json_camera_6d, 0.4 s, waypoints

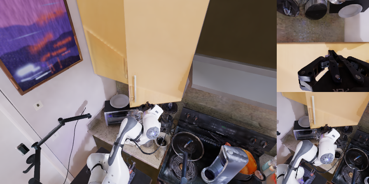R 66 85 1028, -2 -36 93, -100 2 -2, 0. Camera 1354, 0 -75 -66
{"arm": {"position": [0.066, 0.085, 1.028], "rotation": [0.009, 0.933, 0.361, -1.000, 0.016, -0.016], "gripper": 0.000}}

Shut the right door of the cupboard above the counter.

{"arm": {"position": [0.096, -0.035, 1.153], "rotation": [-0.070, 0.927, 0.369, -0.977, -0.139, 0.164], "gripper": 0.000}}
